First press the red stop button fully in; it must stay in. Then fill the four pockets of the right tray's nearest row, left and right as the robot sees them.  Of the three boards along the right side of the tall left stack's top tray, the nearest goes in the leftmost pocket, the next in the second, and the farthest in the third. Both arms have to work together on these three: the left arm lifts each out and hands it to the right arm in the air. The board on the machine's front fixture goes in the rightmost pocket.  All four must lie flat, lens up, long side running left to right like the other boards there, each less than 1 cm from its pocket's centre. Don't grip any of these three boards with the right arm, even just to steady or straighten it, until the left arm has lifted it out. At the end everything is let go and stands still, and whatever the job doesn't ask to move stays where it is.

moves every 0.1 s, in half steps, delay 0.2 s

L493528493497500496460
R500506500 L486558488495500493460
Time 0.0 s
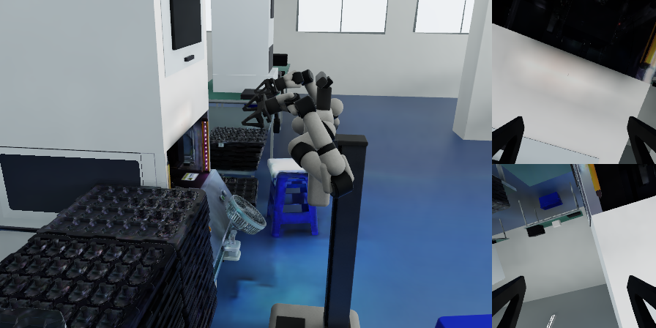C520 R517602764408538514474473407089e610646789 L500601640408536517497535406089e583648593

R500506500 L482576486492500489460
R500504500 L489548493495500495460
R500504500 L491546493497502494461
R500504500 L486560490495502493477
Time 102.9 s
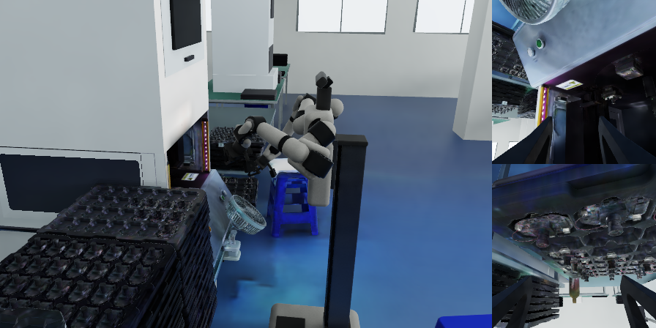C520 R513729826442580517472500404077e581617800 L487654662462576552419500441040e562628586

R500434427497482478500
R504464457498490486500
R498484488
R499498506
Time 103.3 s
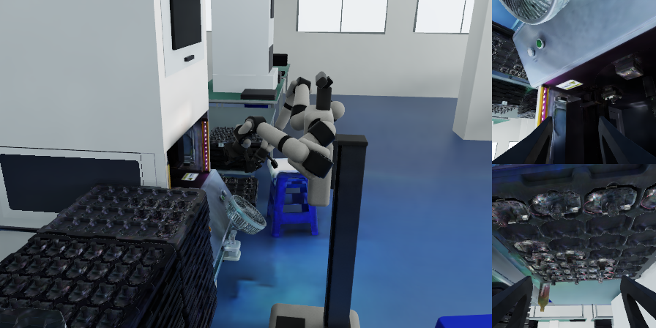C520 R512717812450586508485500401077e574600797 L487654662462576552419500441040e562628586

hold
hold
hold
hold
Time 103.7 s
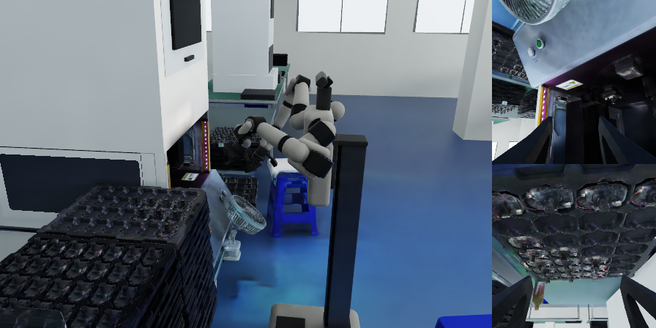C520 R511716812450586508484500401077e574598796 L487654662462576552419500441040e562628586

hold
hold
hold
hold
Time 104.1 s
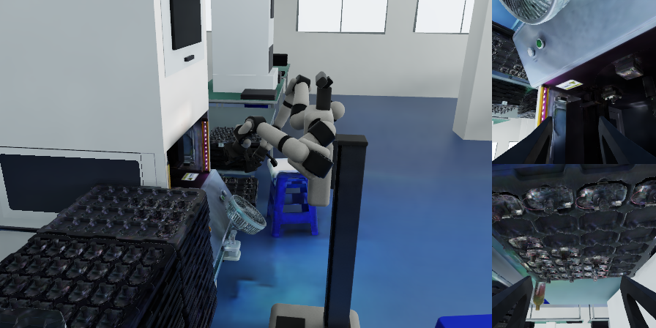C520 R511716812450586508484500401077e574598796 L487654662462576552419500441040e562628586

hold
hold
hold
hold
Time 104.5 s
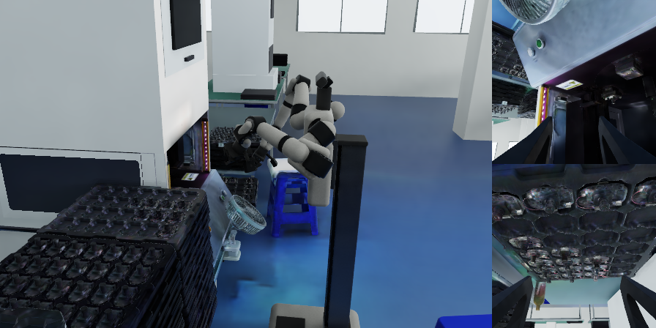C520 R511716812450586509484500401077e574598796 L487654662462576552419500441040e562628586

hold
hold
hold
hold
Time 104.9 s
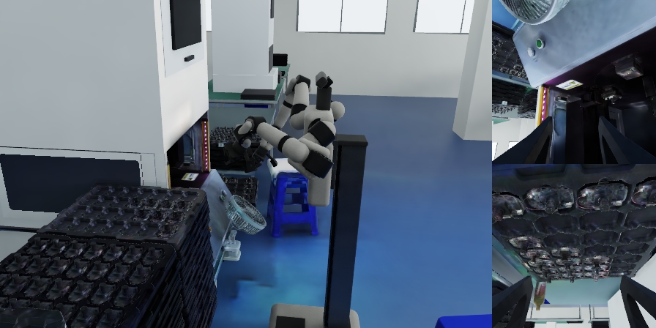C520 R511716812450586509484500401077e574598796 L487654662462576552419500441040e562628586

done
